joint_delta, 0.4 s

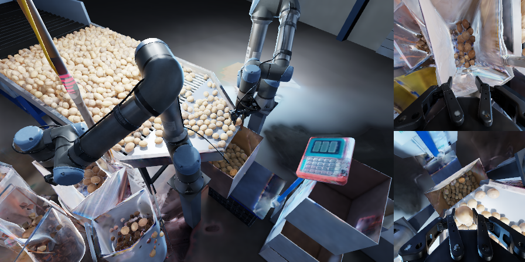R joints 24 -75 -133 -59 89 -39, -16 -8 345, 0 6 -100, 47 88 5, 45. L joints -26 -94 -115 -58 88 71, 340 752 345, 5 1 -100, -13 -99 -2, 62. Camera -318 678 1110, 43 -48 -76, -75 -66 -1

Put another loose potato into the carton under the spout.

R500454499538510450461 L500500500500500500499
